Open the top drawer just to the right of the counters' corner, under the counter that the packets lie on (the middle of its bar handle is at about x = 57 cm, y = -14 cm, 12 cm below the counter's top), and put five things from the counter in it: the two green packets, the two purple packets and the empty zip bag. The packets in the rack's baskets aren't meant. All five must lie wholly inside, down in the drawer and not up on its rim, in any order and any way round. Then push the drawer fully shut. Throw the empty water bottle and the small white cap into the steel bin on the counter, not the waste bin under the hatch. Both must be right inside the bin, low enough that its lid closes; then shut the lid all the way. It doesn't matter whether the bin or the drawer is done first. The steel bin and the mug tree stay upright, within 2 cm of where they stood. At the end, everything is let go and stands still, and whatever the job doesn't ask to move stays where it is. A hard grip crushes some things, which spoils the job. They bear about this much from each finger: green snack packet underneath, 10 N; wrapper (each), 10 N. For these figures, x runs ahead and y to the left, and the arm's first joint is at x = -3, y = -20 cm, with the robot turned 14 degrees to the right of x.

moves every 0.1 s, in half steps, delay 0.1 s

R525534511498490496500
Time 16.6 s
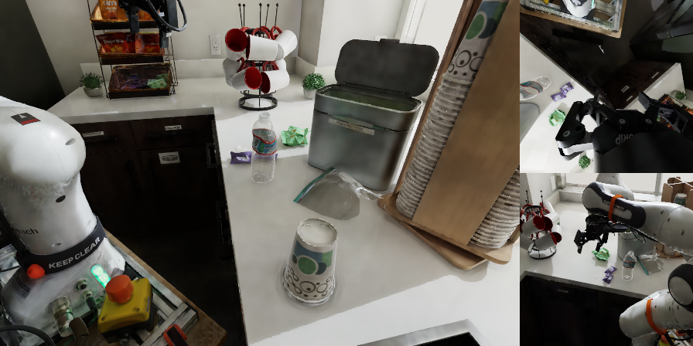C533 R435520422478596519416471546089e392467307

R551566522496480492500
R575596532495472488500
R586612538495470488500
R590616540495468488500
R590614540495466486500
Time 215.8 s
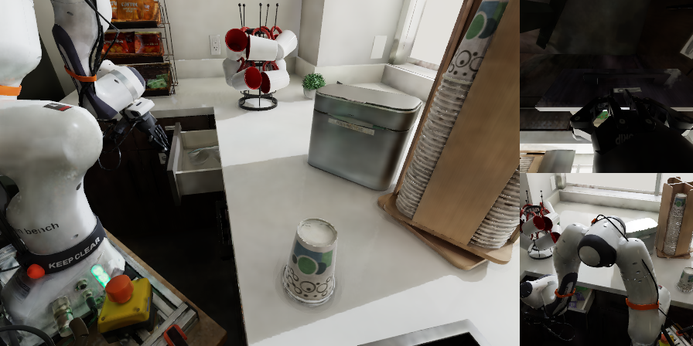C533 R416619470543590508481500598030e407474387

R603502527
R585502524
R593502526
R599504531
R606506535
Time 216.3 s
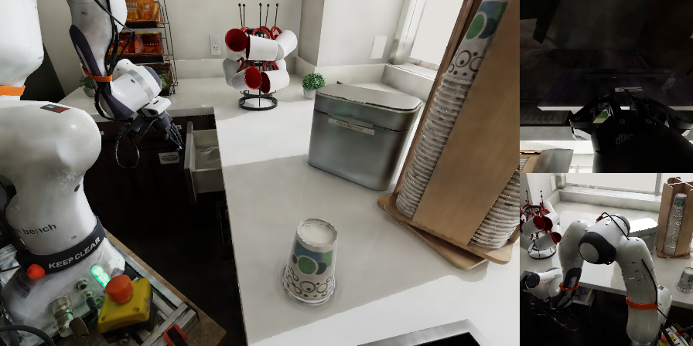C533 R430618472543590508481500598030e411474387

R589508532
R589510532
R581512532
R574514534
R571514531
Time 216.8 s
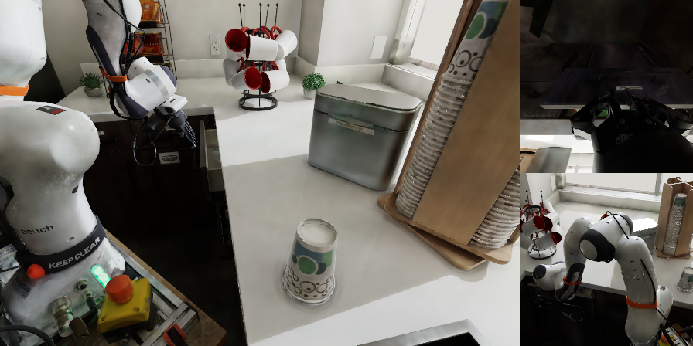C533 R442618474543590508481500598030e415475387

R563514531
R557514529
R549514528
R545514528
R543514526
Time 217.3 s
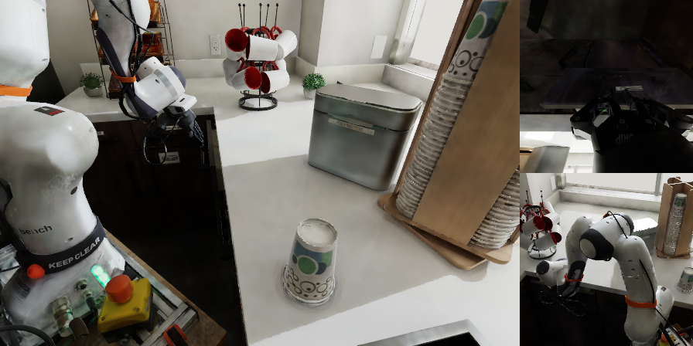C533 R449618475543590508481500598030e417476388

R543514526
R543514526
R539514526
R533514526
R527514523
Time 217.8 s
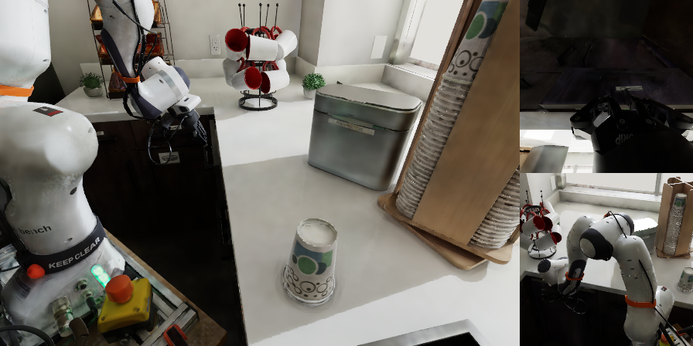C533 R452618476543590508481500598030e418477389

R523514523
R523514523
R521514519
R517510515
R512506509
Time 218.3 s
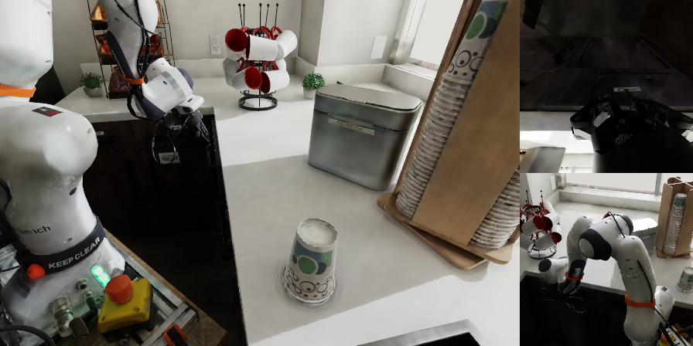C533 R453619478542590509480500598030e419478390

R512500505
R512496503
R512496501
R512494501
R484484495500500498530
R456474490500500498530
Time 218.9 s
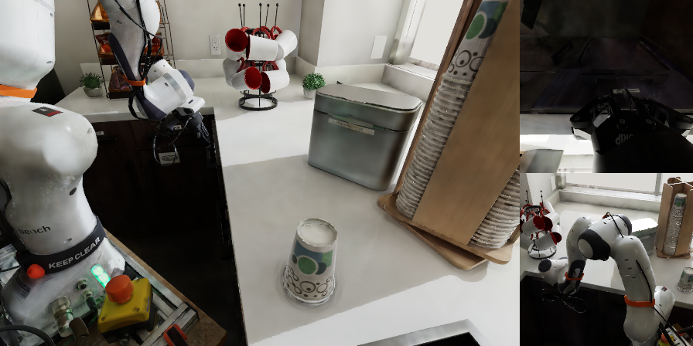C533 R453620478542590509479500598033e419478391

R435464485498500498526
R409436474498500498516
R390408465498502498506
R394378455
R408358448496506500500
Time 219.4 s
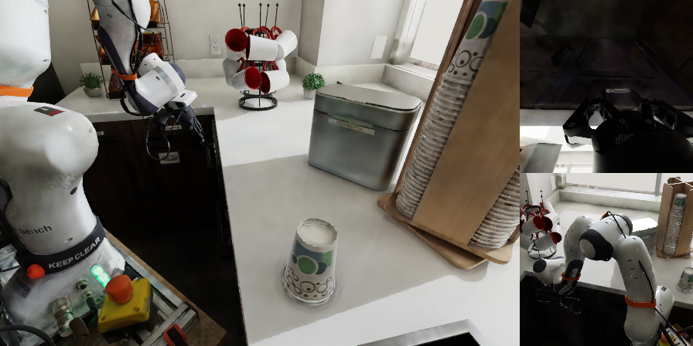C533 R444611481543590511477499597060e416475386

R423348442496504502500
R433348441496504502500
R445394441494502502500
R455442442494502504500
R461482446492502504500
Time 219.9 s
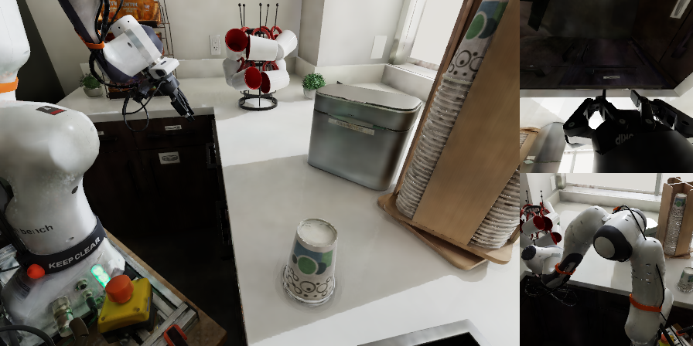C533 R437586480544589512479497598060e411466372

R466504450492502504500
R466508456492502504500
R466504460494502504500
R472498467
R481492477
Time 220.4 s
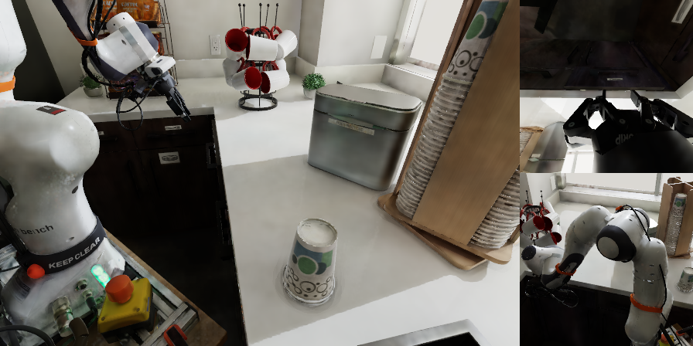C533 R434588476543590509479500598060e410465370

R491492486
R498494494
hold
R502502502
R502504504
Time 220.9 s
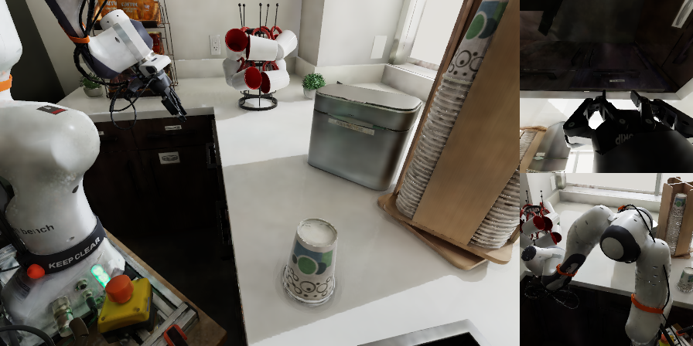C533 R433586473543590509479500598060e410464367

R502504504
R502504504
R502504504
R502504504
R502504504
R502504504
R502504504
R502502504
R502502506
R502500506
R502500506
R502498506
R502498506
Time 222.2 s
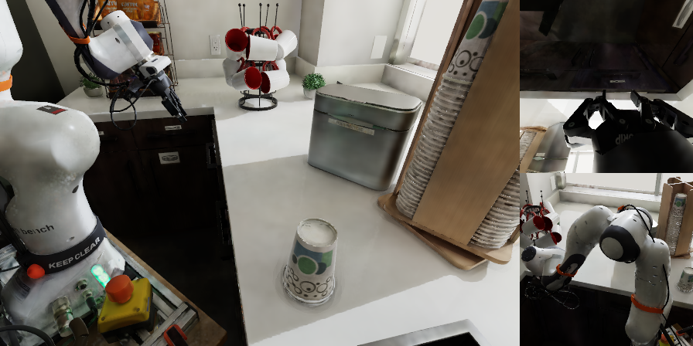C533 R433587474543590509479500598060e410464367

R502500504
hold
hold
hold
hold
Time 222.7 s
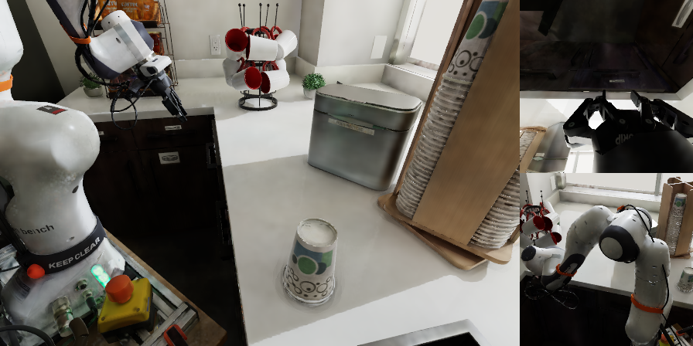C533 R433587474543590509480500598060e410464368

hold
hold
hold
hold
hold
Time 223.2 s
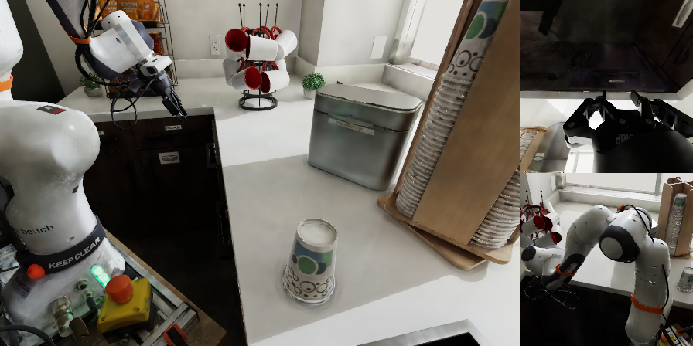C533 R433587474543590509480500598060e410464368

hold
hold
hold
hold
hold
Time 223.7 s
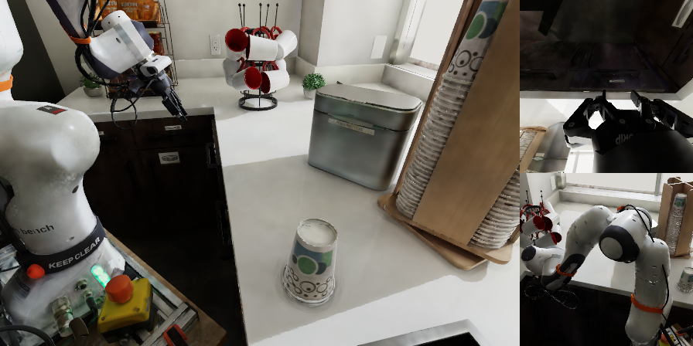C533 R433587474543590509480500598060e410464368

done
